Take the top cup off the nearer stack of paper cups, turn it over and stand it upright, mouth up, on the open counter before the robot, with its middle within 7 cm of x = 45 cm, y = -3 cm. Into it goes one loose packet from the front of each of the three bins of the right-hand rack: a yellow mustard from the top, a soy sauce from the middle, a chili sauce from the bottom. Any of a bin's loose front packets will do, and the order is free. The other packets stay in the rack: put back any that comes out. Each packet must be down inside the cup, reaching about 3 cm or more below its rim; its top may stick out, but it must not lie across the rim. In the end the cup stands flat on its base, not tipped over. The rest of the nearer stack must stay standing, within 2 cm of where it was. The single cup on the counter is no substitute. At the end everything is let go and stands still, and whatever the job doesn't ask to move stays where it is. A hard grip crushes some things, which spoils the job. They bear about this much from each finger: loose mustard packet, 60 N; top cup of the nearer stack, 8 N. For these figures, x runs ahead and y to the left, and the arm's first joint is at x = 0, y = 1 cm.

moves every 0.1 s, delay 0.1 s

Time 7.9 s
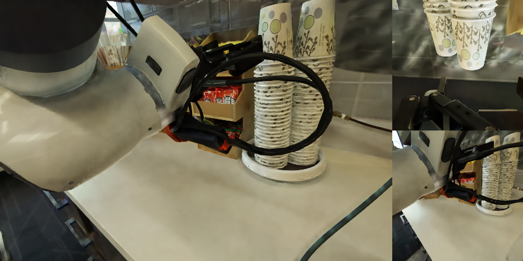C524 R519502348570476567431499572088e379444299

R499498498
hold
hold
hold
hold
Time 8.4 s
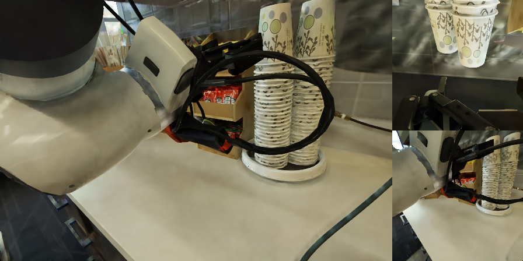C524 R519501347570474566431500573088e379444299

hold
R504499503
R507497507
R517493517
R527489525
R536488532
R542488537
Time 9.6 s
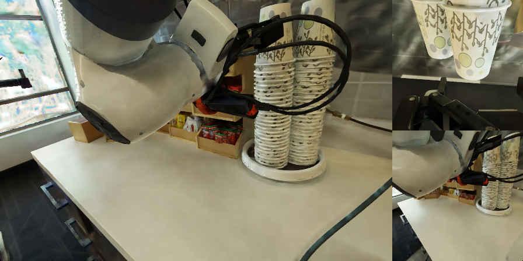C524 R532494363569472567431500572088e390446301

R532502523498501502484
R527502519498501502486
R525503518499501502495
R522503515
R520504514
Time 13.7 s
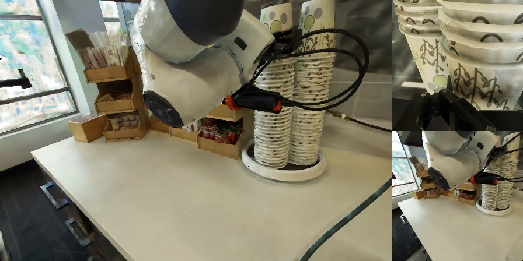C524 R547500375571476566432500573072e406452303

R497508499
R497509499
R496510499e501501505
R496511499e501501506
R496512499
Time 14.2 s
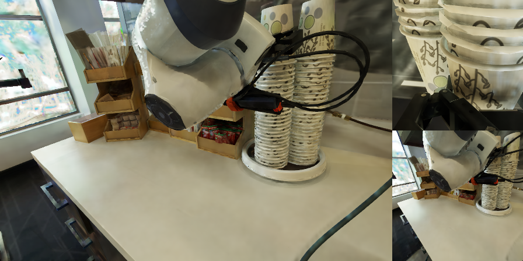C524 R547500375571475566432500573072e406453303

R495513499
R495514498
R495515498
R495516498
R495518499
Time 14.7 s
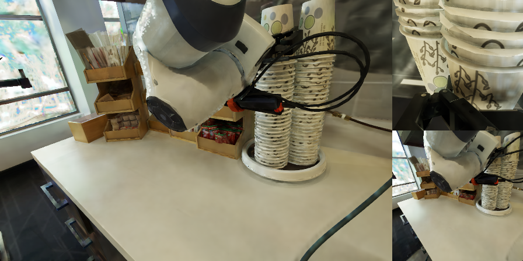C524 R548500375571474566432501573072e406453304

R495519499
R500500500500500500500
hold
hold
hold
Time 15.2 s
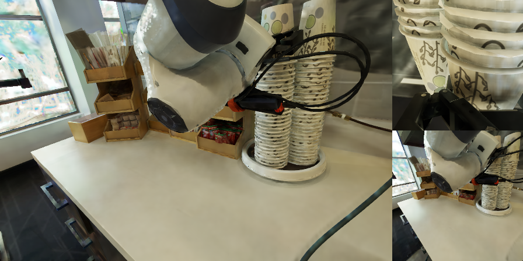C524 R548500375570473566432501573072e406453304

R497500499
R494499498
R493494498
R492489498
R492476498
R491463498
R492445498
R493432498
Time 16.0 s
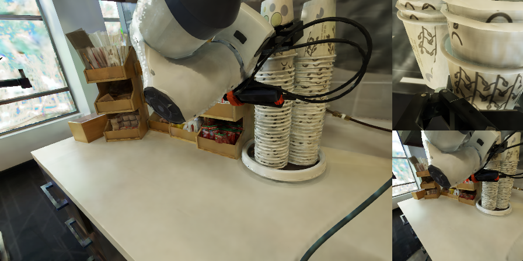C524 R547496375571473566432502574072e405452304

R493425499
R493425500
R493448501
R494472501
R495493502500497502500
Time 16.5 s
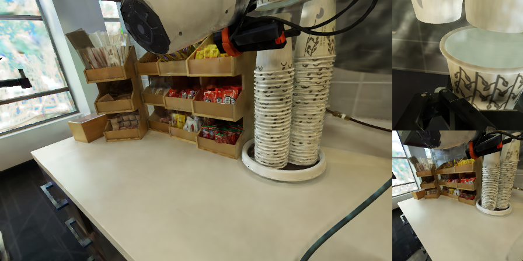C524 R546469374571472564434502575072e395448303

R497503502500497502500
R498505502500497502500
R497505502500497502500
R498503502
R498502500
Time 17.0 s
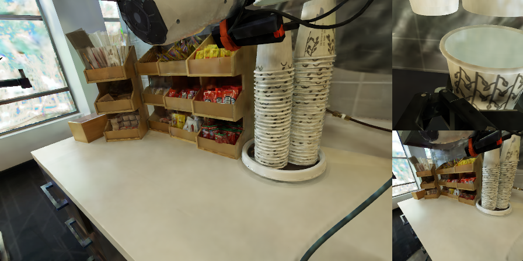C524 R546469374571473565432501574072e394448303

hold
hold
hold
hold
hold
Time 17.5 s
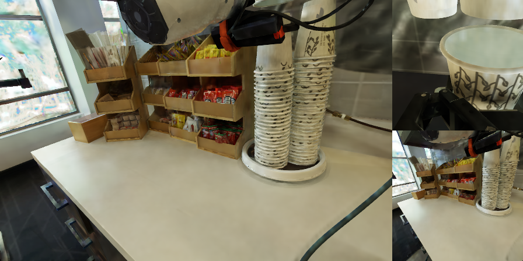C524 R546469374570474566432500573072e394448303

hold
hold
R495499502501498500500
R490499503502496502500
R479499507504490505500
R470499509506485508500
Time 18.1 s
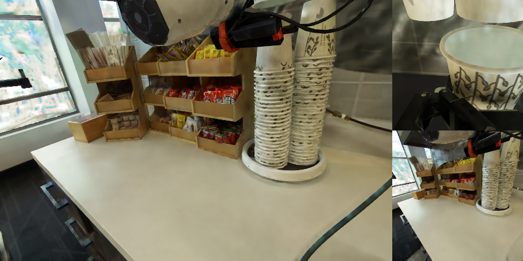C524 R545470375569474567430498571072e394448303

R461499511508481510500
R456499511509479512500
R453499511509479513500
R452499511509478513500
R453501508509479514500
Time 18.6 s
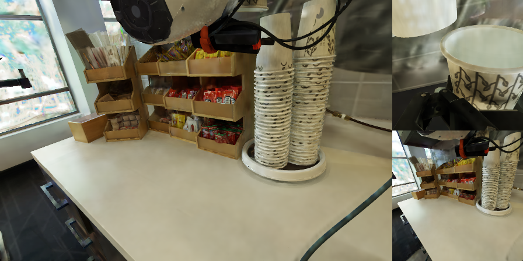C524 R532471381554476581416482551072e389446302

R455503505509480515500
R459511496509484518500
R462516489509487520500
R464522482509490522500
R464525478509492523500
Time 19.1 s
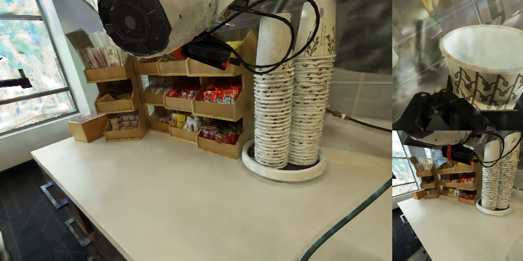C524 R518476383539477589413459527072e385445301

R464526476508492524500
R464526475508493525500
R464525475508493525500
R465524475508493525500
R465524476508493525500
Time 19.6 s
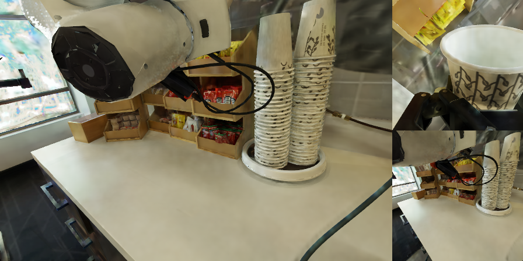C524 R507489376536482591429431514072e379444299

R465524476508493524500
R466524476509493524500
R467523476509493524500
R468523476509493525500
R468523476508493525500
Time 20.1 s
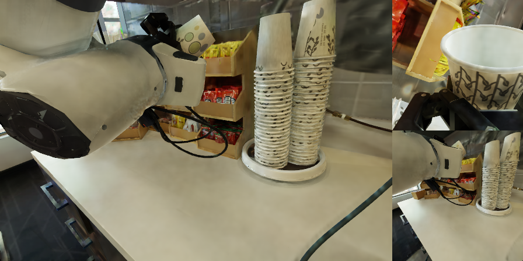C524 R495501368532485594455411502072e375443298

R469523476508493525500
R469522477508493524500
R470522477509494524500
R471522478509494524500
R474523484507495525500
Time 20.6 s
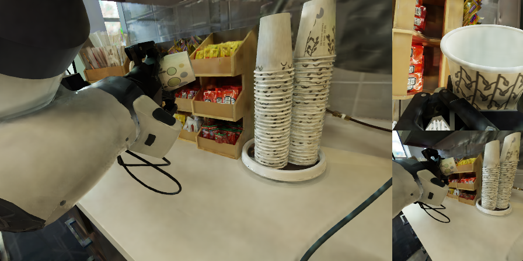C524 R482514361527488596487401491072e374443296

R478523491506496526500
R483522501504498526500
R486521509503499526500
R489522515501500527500
R490523519499501527500
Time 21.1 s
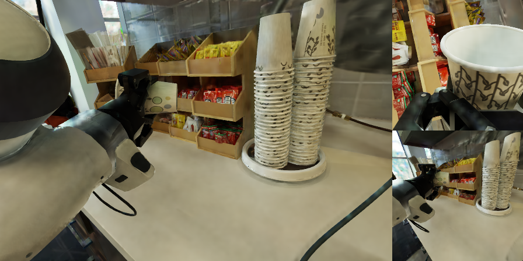C524 R473525359525491596521403486072e374443296

R491522522499502527500
R492521522499503527500
R492520521499503527500
R492520521499503527500
R492520520499504527500
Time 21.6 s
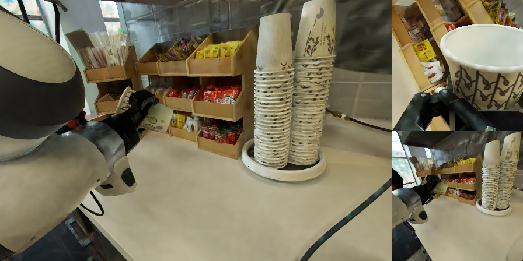C524 R467536367524503597554416489072e374443297

R492520521499504527500
R492521521499503527500
R492521521499503528500
R493522522499503528500
R494524522499503528500
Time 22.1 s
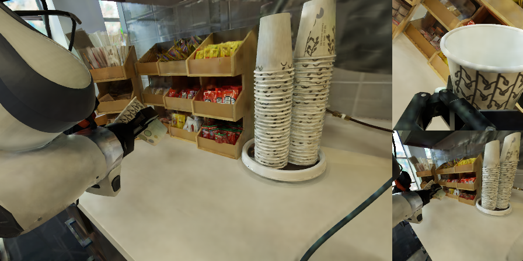C524 R461546374521513597579440491072e374443299

R494526523499503528500
R495528524499503528500
R496528525499503528500
R497528526499503528500
R499529526499503527500
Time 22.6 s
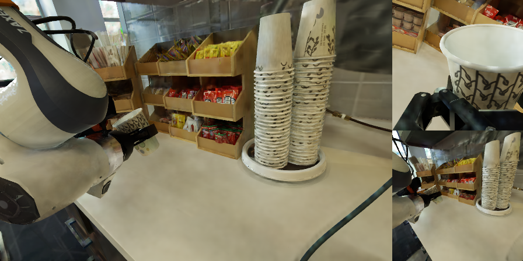C524 R454556380514522597595470493072e377444301

R500530525499503526500
R505522520499503518500
R509523515499503512500
R511523512499503508500
R512523510499503506500
